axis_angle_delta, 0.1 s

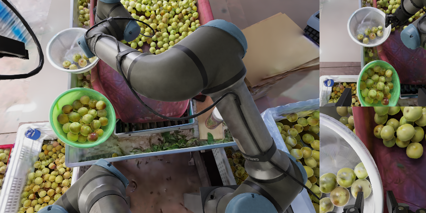R 725 232 178, 6 37 -93, 7 -93 -36, 35. L 377 310 562, 47 -2 -88, 0 -100 3, 88. Camera 79 -21 915, 40 -2 -92, -6 -100 0

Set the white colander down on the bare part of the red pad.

right position: 0.1 0.7 -1.4; rotation: 0.72 -0.30 -0.63 0.2; gripper: 3.2
